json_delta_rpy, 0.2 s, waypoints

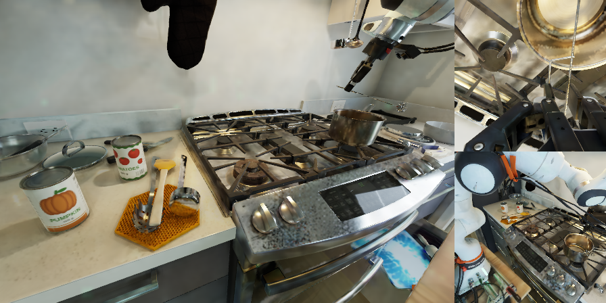R 563 -384 238, 30 15 -94, -52 85 -3, 20. Camera 168 401 324, 76 -47 -46, -51 -86 4

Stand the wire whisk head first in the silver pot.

{"arm": {"position": {"x": 10.9, "y": 37.1, "z": 12.3}, "rotation": {"roll": -2.1, "pitch": -2.9, "yaw": 7.3}, "grip": 0.00}}
